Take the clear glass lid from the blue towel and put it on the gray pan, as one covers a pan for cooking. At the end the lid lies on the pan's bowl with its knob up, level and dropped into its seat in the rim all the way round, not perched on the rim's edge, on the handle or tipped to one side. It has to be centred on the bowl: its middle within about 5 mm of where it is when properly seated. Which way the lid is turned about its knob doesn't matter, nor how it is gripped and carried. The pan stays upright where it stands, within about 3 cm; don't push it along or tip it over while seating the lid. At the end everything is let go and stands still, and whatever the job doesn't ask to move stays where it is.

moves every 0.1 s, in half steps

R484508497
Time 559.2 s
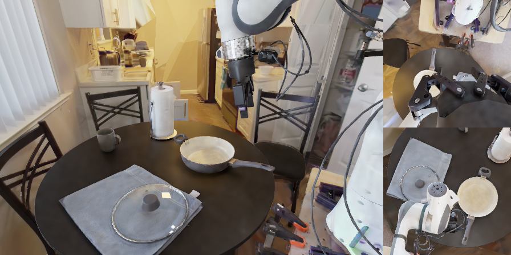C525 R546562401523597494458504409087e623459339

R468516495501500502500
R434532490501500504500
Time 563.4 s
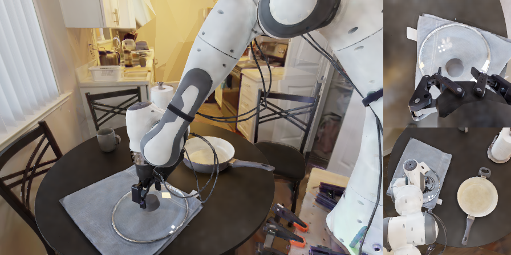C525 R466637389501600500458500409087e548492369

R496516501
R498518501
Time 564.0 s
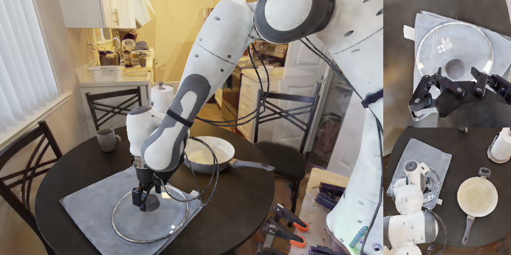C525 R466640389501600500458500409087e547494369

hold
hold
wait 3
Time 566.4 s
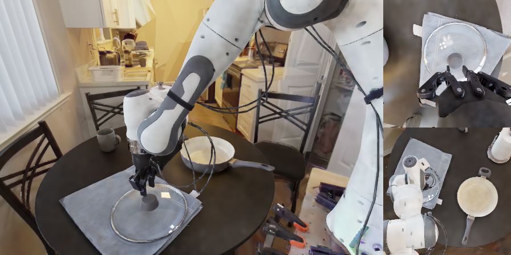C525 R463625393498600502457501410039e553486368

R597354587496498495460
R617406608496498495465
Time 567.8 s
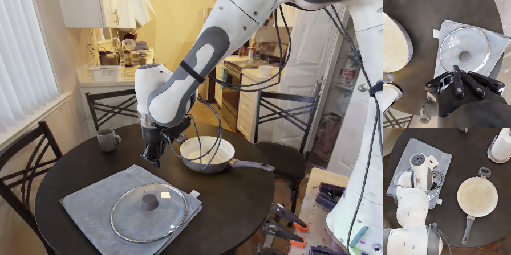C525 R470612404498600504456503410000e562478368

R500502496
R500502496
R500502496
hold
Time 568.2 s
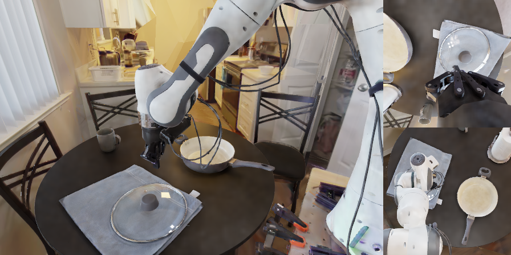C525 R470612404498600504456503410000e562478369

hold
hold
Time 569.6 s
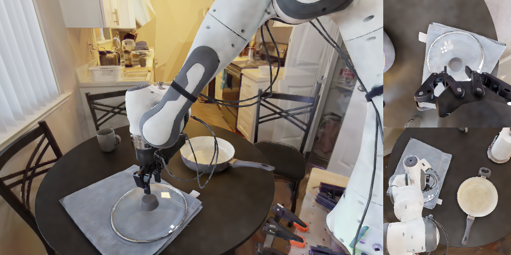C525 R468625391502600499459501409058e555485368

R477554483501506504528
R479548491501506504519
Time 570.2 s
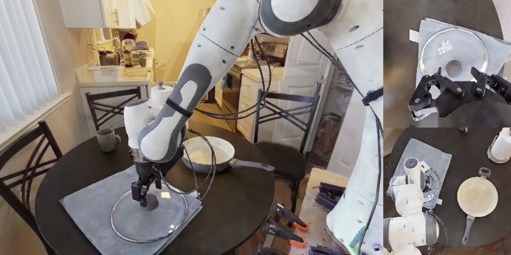C525 R467636389504600498458499409087e549492370

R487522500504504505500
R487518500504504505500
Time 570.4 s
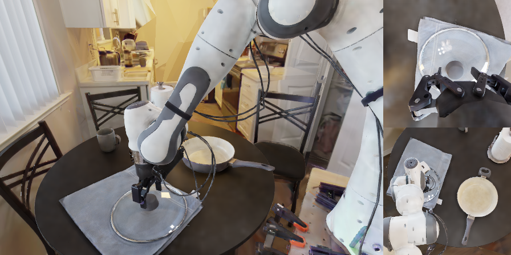C525 R467637388504600497458499409087e549492370

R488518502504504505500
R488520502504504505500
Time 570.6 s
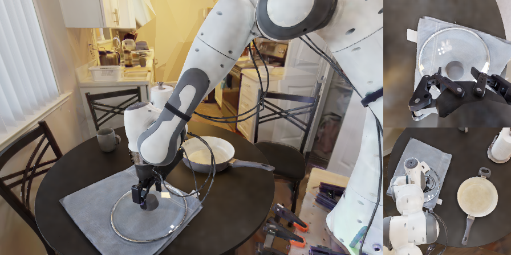C525 R467638388504600497458499409087e548493370

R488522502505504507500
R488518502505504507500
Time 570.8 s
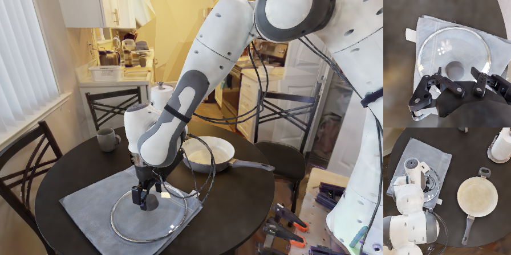C525 R467639388504600497458499409087e548494370

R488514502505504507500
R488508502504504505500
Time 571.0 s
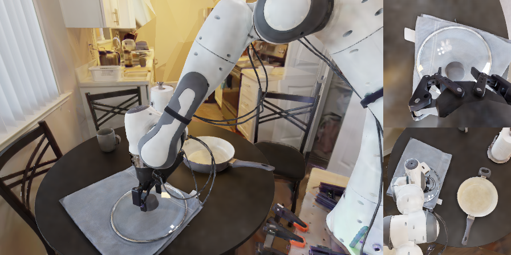C525 R466640388504600497458499409087e547495370

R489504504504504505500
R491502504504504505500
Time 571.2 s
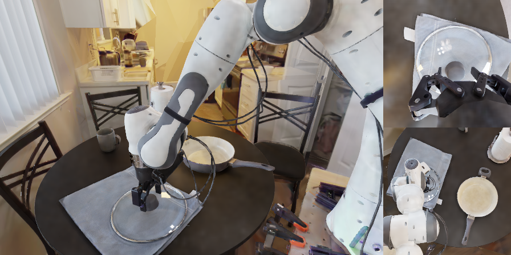C525 R466640388503600497458499409087e547495370

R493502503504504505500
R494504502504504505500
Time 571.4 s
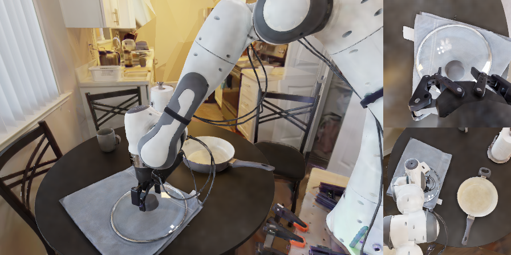C525 R465640389502600497457498410087e547495370

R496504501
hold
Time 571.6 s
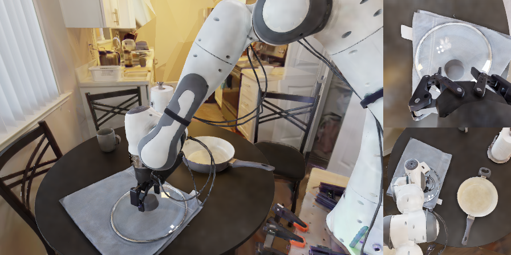C525 R464641388501600498456498410087e547495370

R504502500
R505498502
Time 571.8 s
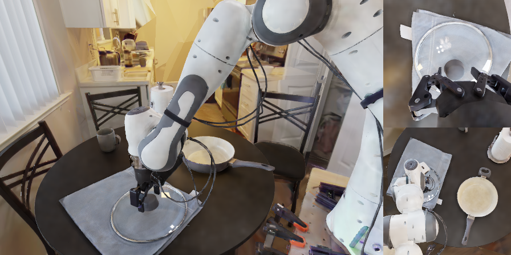C525 R464641388501600498456499410087e547495370

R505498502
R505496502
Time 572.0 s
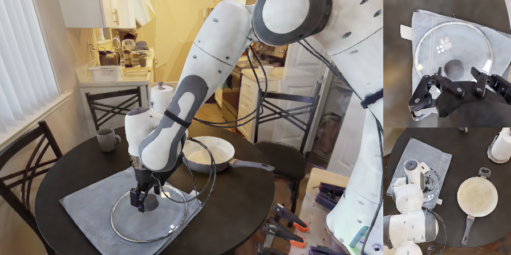C525 R465641389501600499456499410087e546495370

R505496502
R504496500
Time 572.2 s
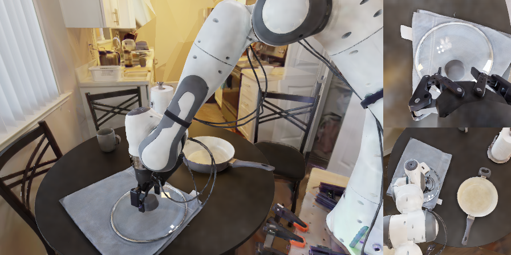C525 R465641389501600499456499410087e546495370

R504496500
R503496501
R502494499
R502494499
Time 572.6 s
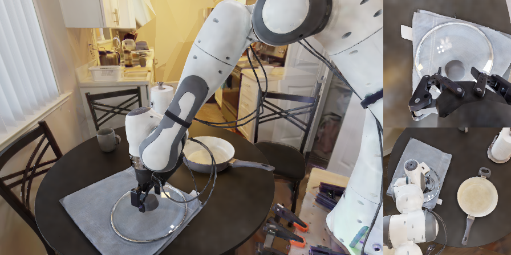C525 R465641389501600499456499410087e547495370

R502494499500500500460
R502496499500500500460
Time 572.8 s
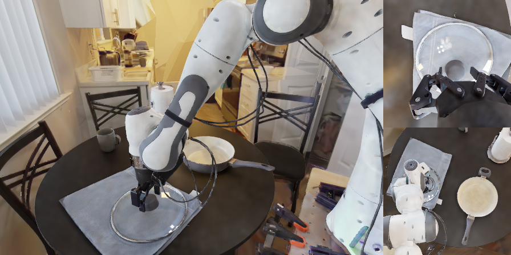C525 R465641389501600499456499410079e547495370

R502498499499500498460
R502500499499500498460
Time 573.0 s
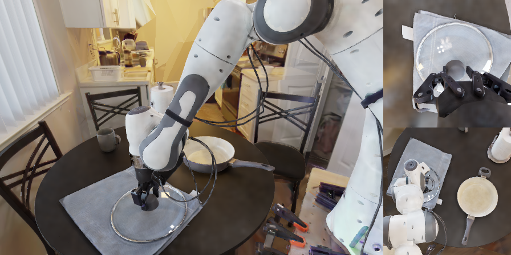C525 R465641389501600499456499410064e547495370

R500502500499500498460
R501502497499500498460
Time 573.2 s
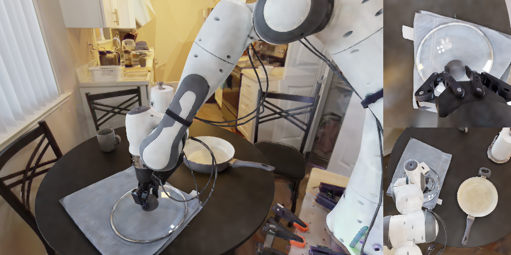C525 R465640389501600499456500410056e547495370

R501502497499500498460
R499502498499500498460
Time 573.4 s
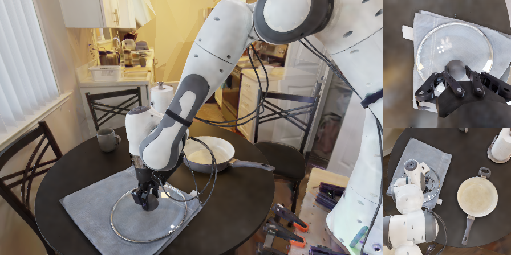C525 R465640389501600499456500410056e547495370

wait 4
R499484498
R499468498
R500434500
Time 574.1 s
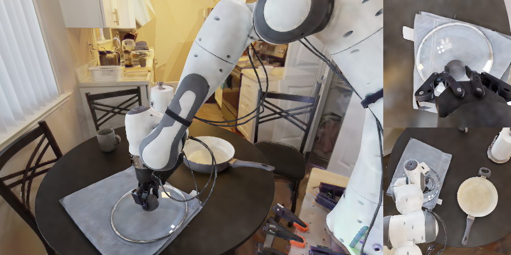C525 R466640389502600499456500410056e547494369

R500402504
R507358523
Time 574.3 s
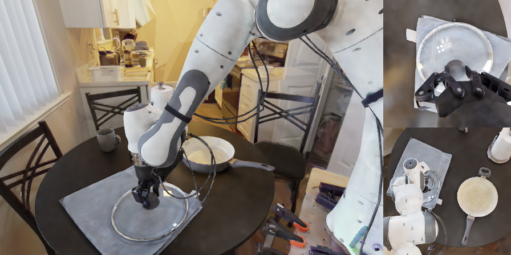C525 R466636389503600499456501410056e549492369

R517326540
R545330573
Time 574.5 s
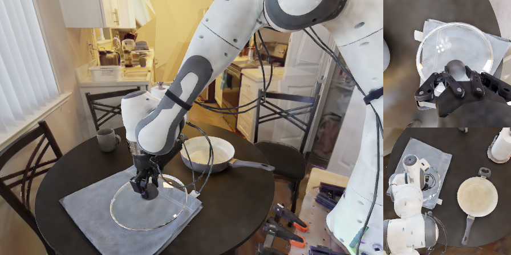C525 R466629391504600500456501410056e551489368

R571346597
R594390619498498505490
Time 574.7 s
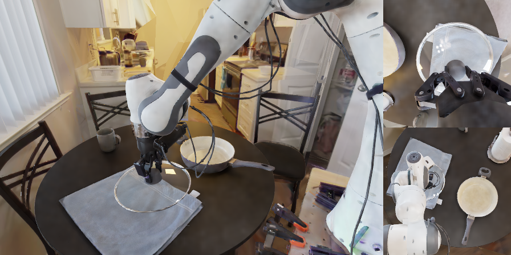C525 R470616400504600501455502411056e559481369

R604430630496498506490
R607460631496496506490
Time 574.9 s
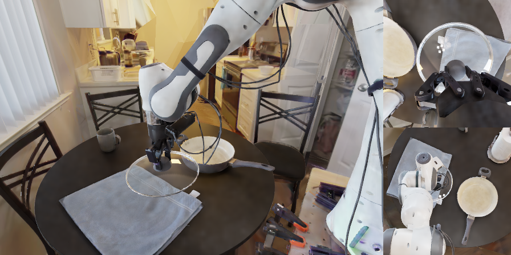C525 R478613410504600501455502411056e564478372

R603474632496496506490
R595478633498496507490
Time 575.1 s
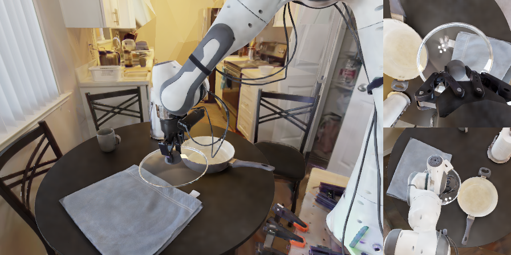C525 R485613418505600500455502411056e567477374

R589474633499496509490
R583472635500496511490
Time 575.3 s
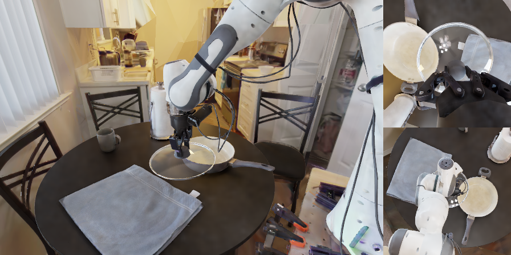C525 R495613431506600499455502411056e570477378

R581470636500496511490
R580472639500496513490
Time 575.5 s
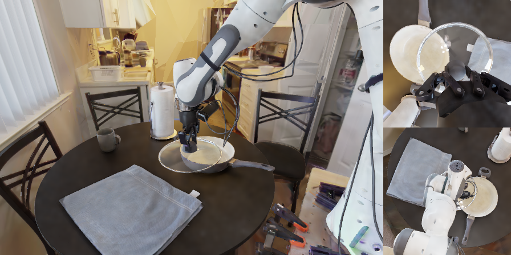C525 R503613441506600499455502411056e572477381

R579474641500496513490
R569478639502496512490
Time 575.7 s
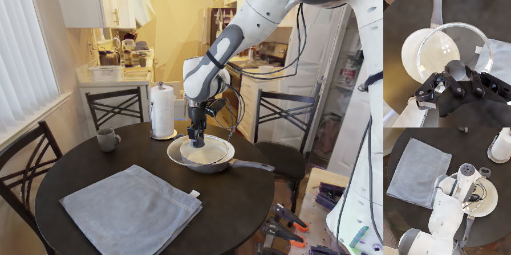C525 R511613450506600498455501411056e575477384

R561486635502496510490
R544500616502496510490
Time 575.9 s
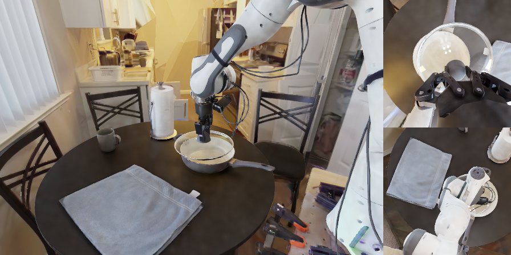C525 R518612459505600499455501411056e577477387

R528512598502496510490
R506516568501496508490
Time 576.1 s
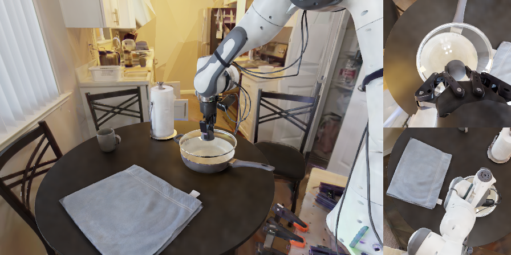C525 R523614465505600499454501411056e577479389

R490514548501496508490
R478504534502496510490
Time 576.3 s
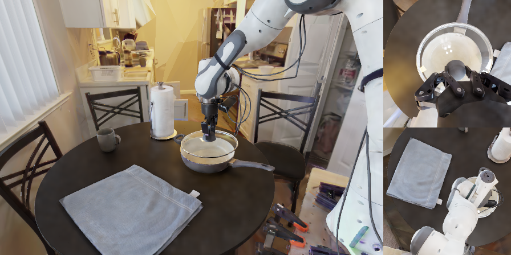C525 R524617466506600498455501411056e577480391

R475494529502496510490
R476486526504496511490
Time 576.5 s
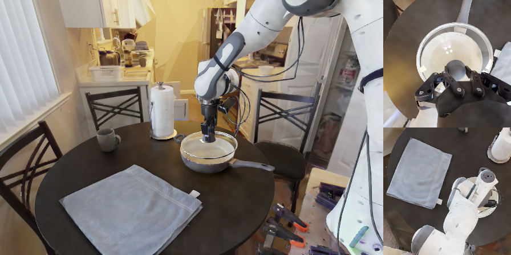C525 R524618467506600498455500411056e576481392

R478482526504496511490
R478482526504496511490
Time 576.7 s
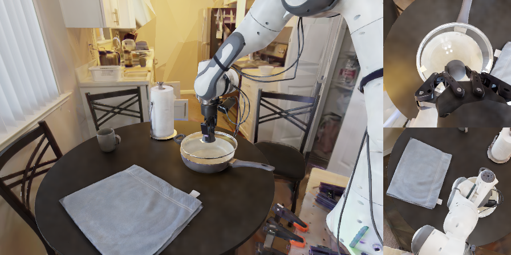C525 R523618467505600498455500411056e576481392

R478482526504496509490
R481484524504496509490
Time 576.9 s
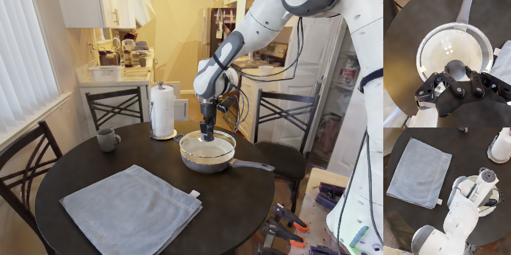C525 R522616468503600498456500410056e576481392

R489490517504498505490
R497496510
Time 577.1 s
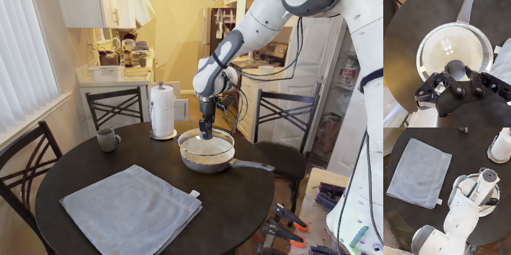C525 R520615470502600499456500410056e576481392

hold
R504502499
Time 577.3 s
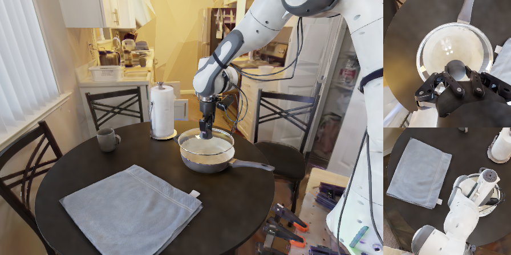C525 R520615470501600499456500410056e576481392

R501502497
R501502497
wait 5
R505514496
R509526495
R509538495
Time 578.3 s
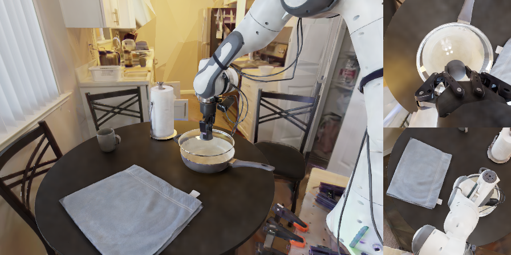C525 R521617470501600500456500410056e576482393

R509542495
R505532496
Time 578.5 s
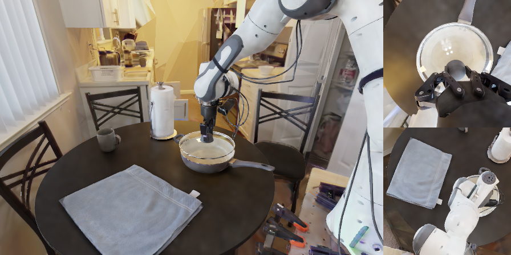C525 R522619469502600500456500410056e576483393

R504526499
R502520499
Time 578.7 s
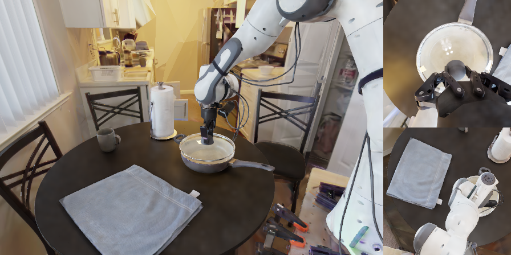C525 R522622469502600499456500410056e575484394

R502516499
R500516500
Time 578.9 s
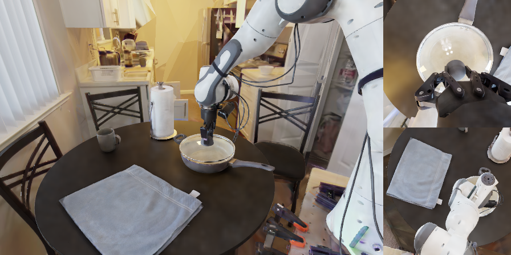C525 R522623469502600500456500410056e575484394

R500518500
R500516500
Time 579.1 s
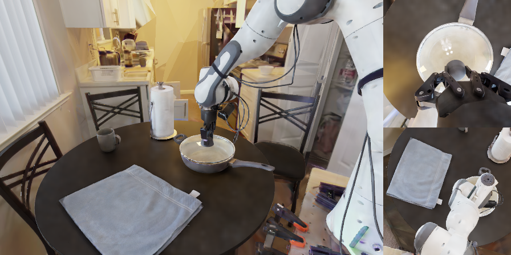C525 R522625469502600500456500410056e574485395

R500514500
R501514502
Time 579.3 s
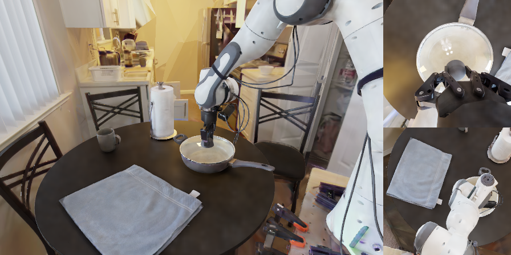C525 R522626469502600500456500410056e574486395

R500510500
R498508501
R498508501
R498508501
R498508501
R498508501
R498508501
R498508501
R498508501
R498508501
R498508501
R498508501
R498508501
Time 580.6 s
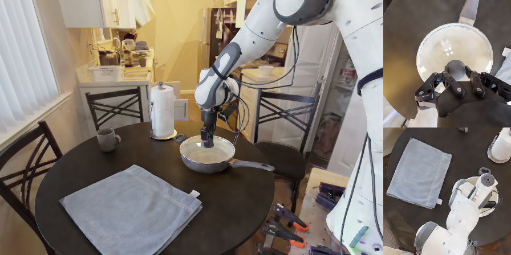C525 R522626469502600500456500410056e574486395

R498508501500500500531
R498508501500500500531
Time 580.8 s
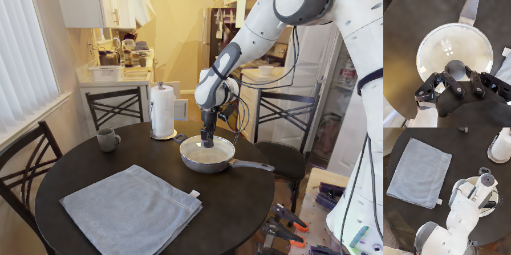C525 R522626469502600500456501410060e574486395

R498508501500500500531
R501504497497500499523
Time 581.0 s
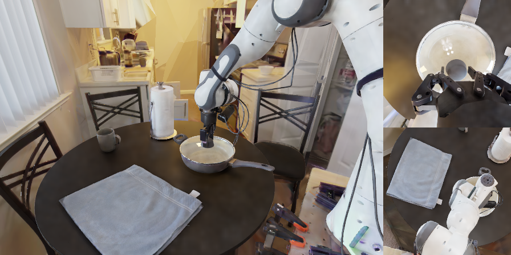C525 R522628470501600500456501410077e573487396

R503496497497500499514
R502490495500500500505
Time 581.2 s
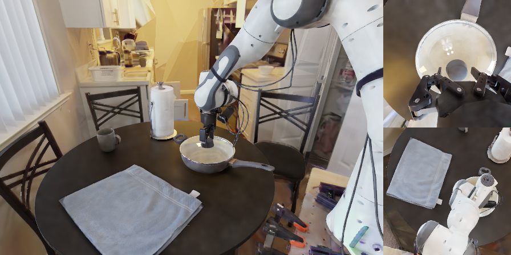C525 R522628470501600500456501410087e573487396

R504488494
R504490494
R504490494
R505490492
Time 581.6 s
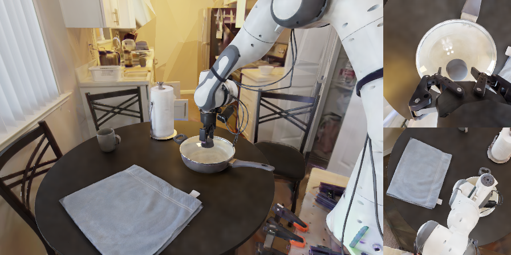C525 R521628470501600501456501410087e573487396

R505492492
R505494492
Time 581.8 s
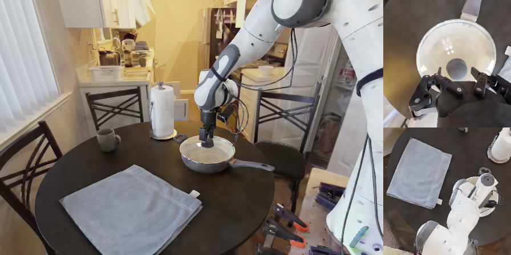C525 R521627470501600501456501410087e573487396

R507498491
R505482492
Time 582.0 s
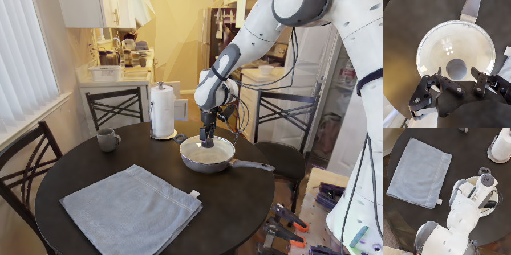C525 R522627470501600501456501410087e574486396

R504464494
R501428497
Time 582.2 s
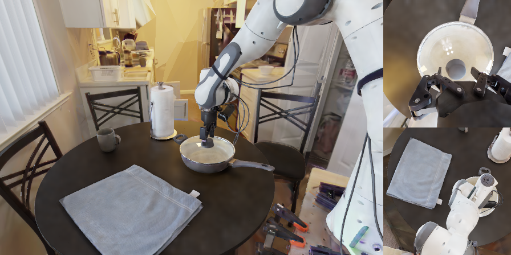C525 R522625469501600501456501410087e574485395

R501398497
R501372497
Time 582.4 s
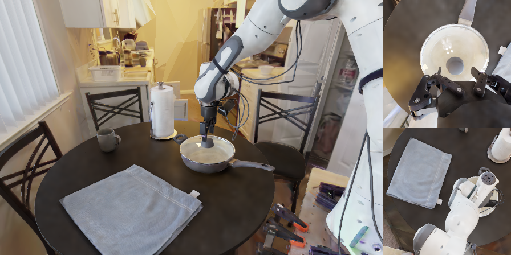C525 R521620470501600500456501410087e576483393

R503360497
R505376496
